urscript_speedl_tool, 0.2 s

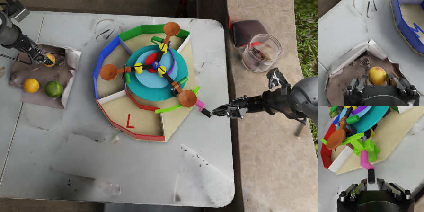R 187 848 314, -74 67 7, 52 50 69, 21. L -382 805 490, 20 97 17, 68 -1 -73, 39. Camera 896, 0 93 37, 100 0 0

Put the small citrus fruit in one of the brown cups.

speedl(in_tool([0.000, 0.000, 0.000, 0.00, 0.00, 0.00]), a=5) # right
rq_move(196) # right
speedl(in_tool([0.029, 0.001, -0.078, 0.01, 0.00, 0.01]), a=5) # left
rq_move(156) # left
